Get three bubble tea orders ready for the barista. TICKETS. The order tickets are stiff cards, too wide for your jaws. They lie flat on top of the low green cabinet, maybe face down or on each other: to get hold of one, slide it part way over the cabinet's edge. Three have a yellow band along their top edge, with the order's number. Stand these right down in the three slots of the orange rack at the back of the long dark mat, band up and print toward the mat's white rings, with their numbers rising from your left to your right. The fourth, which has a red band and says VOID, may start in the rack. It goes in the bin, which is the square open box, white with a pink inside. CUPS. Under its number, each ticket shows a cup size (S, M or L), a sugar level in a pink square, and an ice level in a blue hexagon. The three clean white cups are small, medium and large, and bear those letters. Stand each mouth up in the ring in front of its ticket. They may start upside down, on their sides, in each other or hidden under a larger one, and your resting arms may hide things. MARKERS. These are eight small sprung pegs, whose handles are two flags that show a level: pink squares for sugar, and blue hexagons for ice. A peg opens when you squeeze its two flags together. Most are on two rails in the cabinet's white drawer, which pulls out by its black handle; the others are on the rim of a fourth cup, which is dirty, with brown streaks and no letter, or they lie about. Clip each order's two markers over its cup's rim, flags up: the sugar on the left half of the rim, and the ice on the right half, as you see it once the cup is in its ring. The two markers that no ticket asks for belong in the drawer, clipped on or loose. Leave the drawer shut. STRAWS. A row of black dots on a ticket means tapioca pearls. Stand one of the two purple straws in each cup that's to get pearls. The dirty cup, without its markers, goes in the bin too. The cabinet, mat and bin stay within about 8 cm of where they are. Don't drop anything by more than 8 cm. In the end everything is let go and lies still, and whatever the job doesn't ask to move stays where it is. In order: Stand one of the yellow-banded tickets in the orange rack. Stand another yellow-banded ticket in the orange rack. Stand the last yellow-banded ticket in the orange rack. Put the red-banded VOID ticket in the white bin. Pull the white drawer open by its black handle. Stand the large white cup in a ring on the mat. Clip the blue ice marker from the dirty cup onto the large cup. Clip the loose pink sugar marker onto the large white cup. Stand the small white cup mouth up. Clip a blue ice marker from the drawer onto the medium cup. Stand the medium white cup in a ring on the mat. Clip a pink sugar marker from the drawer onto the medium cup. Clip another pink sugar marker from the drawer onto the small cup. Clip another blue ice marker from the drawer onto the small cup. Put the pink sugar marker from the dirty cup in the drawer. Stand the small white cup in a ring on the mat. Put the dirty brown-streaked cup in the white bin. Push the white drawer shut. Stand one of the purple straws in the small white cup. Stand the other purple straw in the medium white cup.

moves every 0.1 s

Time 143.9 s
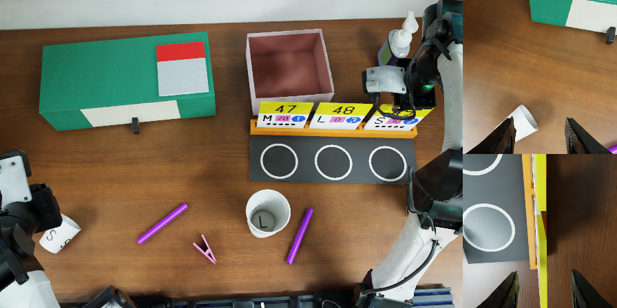C569 R591684352500600506505494600035 L417664297481577561595500531036

R500502500 L514505527500501501507
R500502500 L510506524
R500502500 L508512523498496499500
R500502500 L508514527497495500500
R500502500 L513516533497497499500
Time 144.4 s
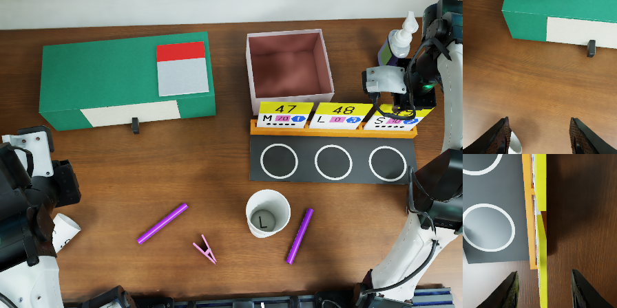C569 R591684352500600506505494600035 L424665309484575564597500524041

R500502500 L513517534497496500500
R500502500 L512515535498495500500
R500502500 L513513535498495501500
R500502500 L512511536499495501500
R500502500 L512508538501496502500
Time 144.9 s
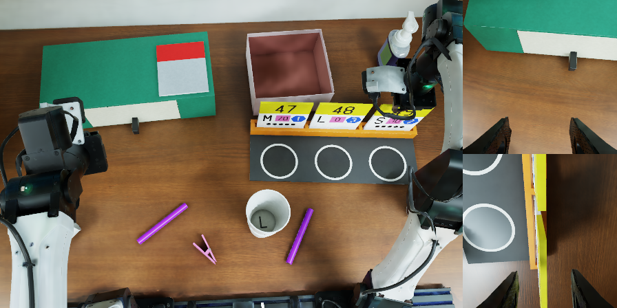C569 R591684352500600506505494600035 L433670325486576563598500521041

L512507538501496502500
L514508538500497502500
L514508539501497502500
L514508539501497502500
L515509538501497502500
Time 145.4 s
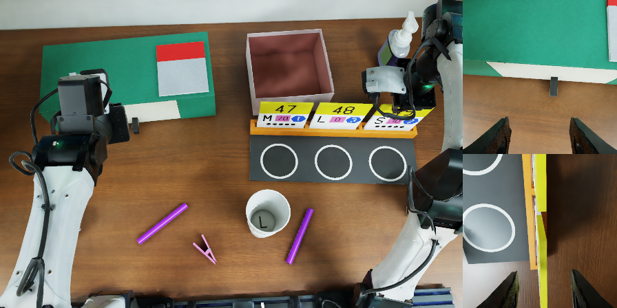C569 R591684352500600506505494600035 L441673340487576564598501519041

L515509539501498502500
L516509539501498502500
L516509540502498502500
L517510540502498502500
L516510539502498501500
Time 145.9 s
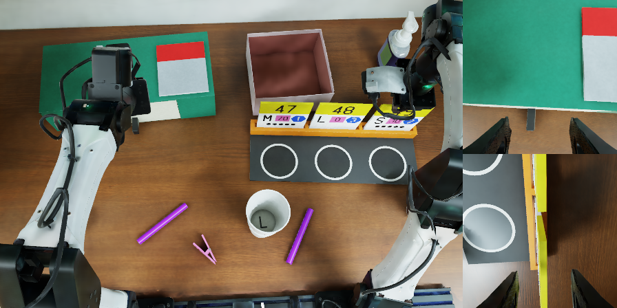C569 R591684352500600506505494600035 L449676357488575566599501517041

L517511539502499501500
L517511540
L518511540502499502500
L519512540
L519513540502499502500
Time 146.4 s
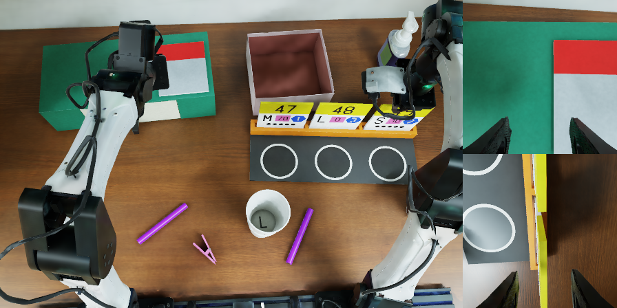C569 R591684352500600506505494600035 L457678373490573568599501514041

L518513540502499501500
L518514539502499501500
L518514539502499501500
L518514536501500501500
L513514525
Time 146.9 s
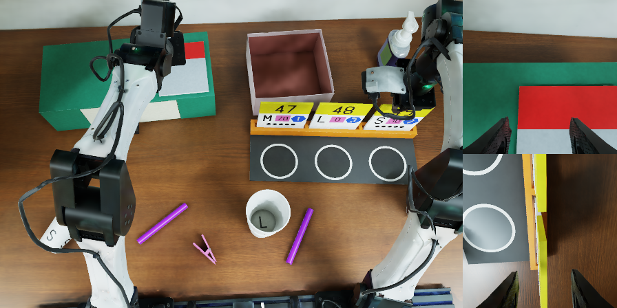C569 R591684352500600506505494600035 L464680389492570571599500511041

L511515520500499501500
L510514518
L511515518
L509517515
L507517512499499502500
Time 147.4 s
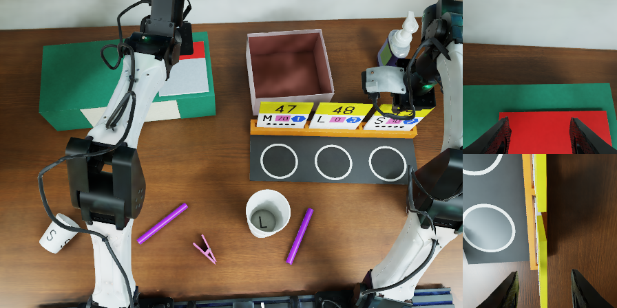C569 R591684352500600506505494600035 L468681396494569572600499510041

L506516510
L505514509
L506514509
L506515508
L505517508
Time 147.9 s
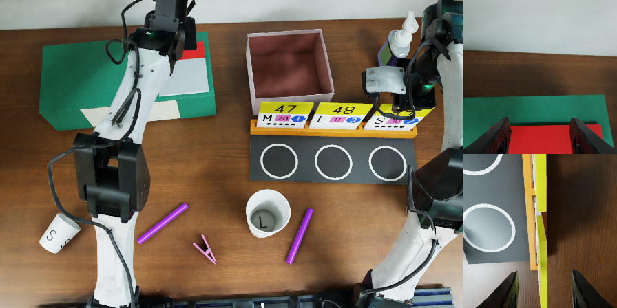C569 R591684352500600506505494600035 L470682399494568573600499509041

L504516505498498502500
L502516503498498502500
L501515501498498502500
L501515501498498502500
L501515501498498502500
L501515501498498502500
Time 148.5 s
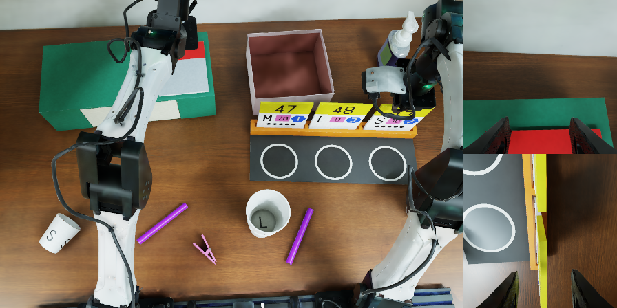C569 R591684352500600506505494600035 L470683400493568573600499510041

L501513501
L501508500
L500502500
hold
hold
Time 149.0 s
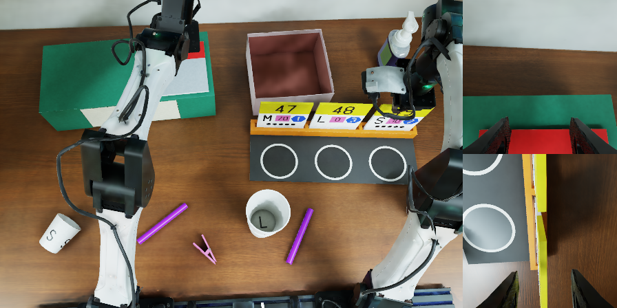C569 R591684352500600506505494600035 L471686400492569571599501511041

hold
hold
L500507506
L500514512
L500521513
L499525510
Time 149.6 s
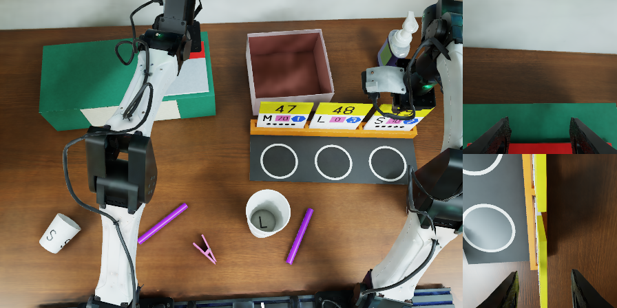C569 R591684352500600506505494600035 L471690403492569572599501511041

L498519506
L498513502
L499509497
L499511491
L498510485
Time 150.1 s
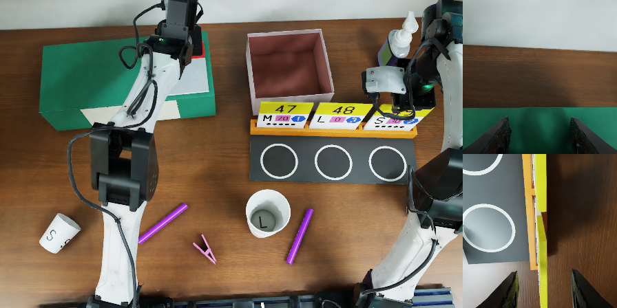C569 R591684352500600506505494600035 L471694404492568573599500511041

L498502483
L498501478
L500501477
L501501477
L502501477
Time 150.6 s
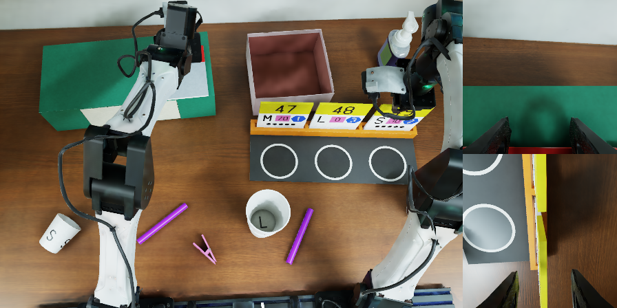C569 R591684352500600506505494600035 L471694399491567573599500512041

L502501478
L502502479
L502502481
L502502481
L502502481
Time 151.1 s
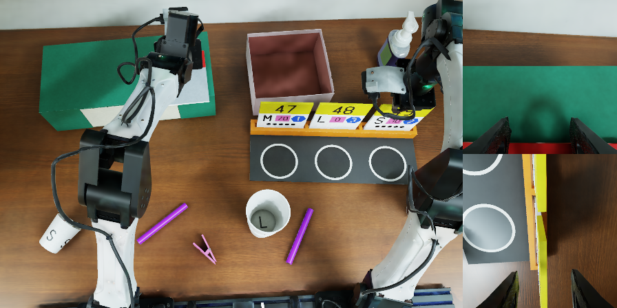C569 R591684352500600506505494600035 L472694395491567573599500512041

L502502481497502500500
L501502484497502500500
L501503487
L501502489
L501502489
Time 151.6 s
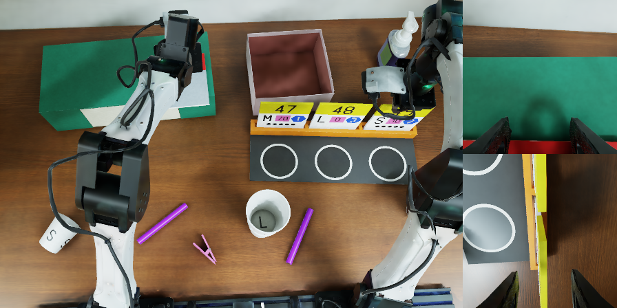C569 R591684352500600506505494600035 L472694393491568573599500512041

L501502489
L502502489
L502503492
L502502495
L501502496
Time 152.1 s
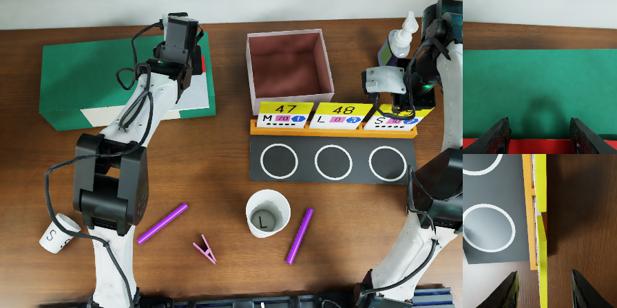C569 R591684352500600506505494600035 L471694391491568573599500512041

L501502497
L501502498
L501502499
L501502499
L501502499
L501502499
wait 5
L500501502
L500500504
L500498507
L500495510
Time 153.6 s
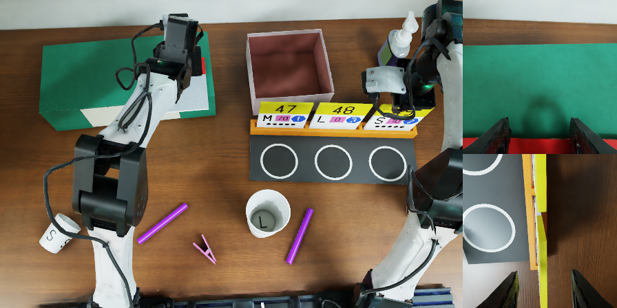C569 R591684352500600506505494600035 L472694390492570571599501510041

L499490512
L498486515503499500500
L498476515505498500500
L497468514505498500500
L497470515506497499500
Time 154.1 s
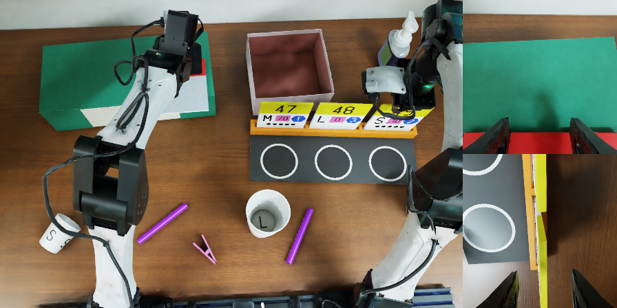C569 R591684352500600506505494600035 L472691389493573568600502509041

L498474517508497499500
L497481515507497499500
L496484514506497499500
L496484514506497499500
L496484514507497499500
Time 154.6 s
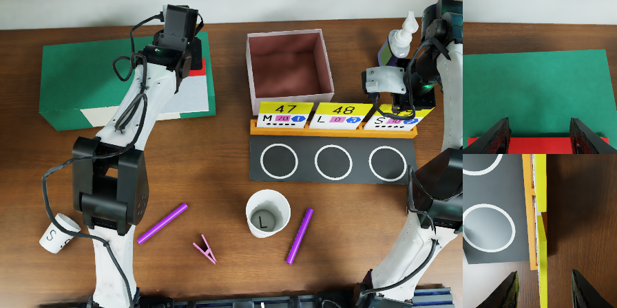C569 R591684352500600506505494600035 L473688391494572569600501508041

L497488512506497500500
L497495508503498500500
L497498505
L497500503
L498501501
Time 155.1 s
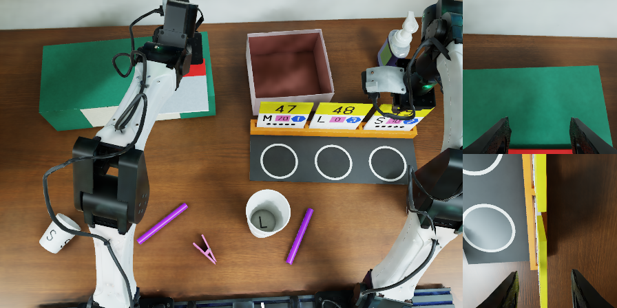C569 R591684352500600506505494600035 L473686393494570572600500509041

L498500501
hold
hold
hold
hold
